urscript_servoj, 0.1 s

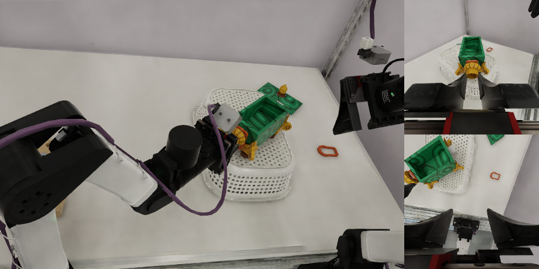R joints -5 61 80 -74 -9 -12, 219 -300 267, 56 11 -82, 18 -98 0, 90. L joints -58 90 32 57 -7 1, 255 -60 170, 63 -77 0, -77 -63 -1, 29. Camera -249 190 731, 66 -24 -71, -15 -97 19
servoj([-0.0861, 1.0702, 1.3922, -1.2887, -0.1573, -0.2099]) # right
rq_move(1) # right
servoj([-1.0150, 1.5726, 0.5668, 1.0003, -0.1282, 0.0187]) # left
rq_move(174) # left

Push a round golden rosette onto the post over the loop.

rq_move(0) # right
servoj([-1.0161, 1.5732, 0.5713, 0.9884, -0.1347, 0.0177]) # left
rq_move(255) # left
